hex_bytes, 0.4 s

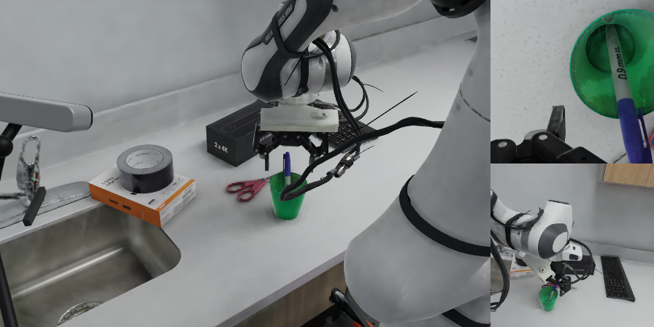R 92 555 808, 0 100 0, -100 0 6, 82. Camera 645, 0 56 83, 100 0 0

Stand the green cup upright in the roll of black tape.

89E7F68FB800800800003
